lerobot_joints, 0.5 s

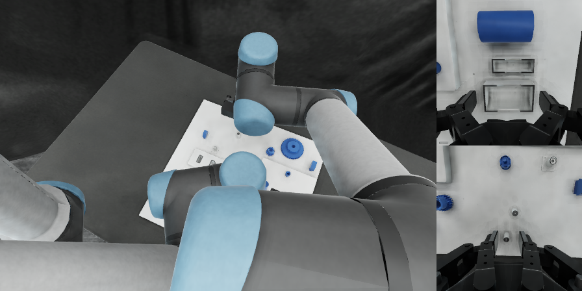R joints -160 -54 92 -128 -90 -162, 570 106 32, 0 0 -100, -4 100 0, 30. L joints -235 -84 139 -146 -90 34, 322 26 27, 0 0 -100, -100 -3 0, 85. Camera 154 -10 766, 39 19 -90, 44 -90 0
{"right_j1.pos": -159.6, "right_j2.pos": -54.3, "right_j3.pos": 92.1, "right_j4.pos": -127.9, "right_j5.pos": -90.0, "right_j6.pos": -161.9, "right_grip.pos": 35, "left_j1.pos": -234.7, "left_j2.pos": -83.9, "left_j3.pos": 139.3, "left_j4.pos": -145.7, "left_j5.pos": -90.0, "left_j6.pos": 33.6, "left_grip.pos": 100}

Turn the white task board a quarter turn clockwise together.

{"right_j1.pos": -159.8, "right_j2.pos": -54.3, "right_j3.pos": 92.2, "right_j4.pos": -127.8, "right_j5.pos": -90.0, "right_j6.pos": -161.8, "right_grip.pos": 36, "left_j1.pos": -234.9, "left_j2.pos": -83.5, "left_j3.pos": 139.3, "left_j4.pos": -145.8, "left_j5.pos": -90.0, "left_j6.pos": 33.5, "left_grip.pos": 100}
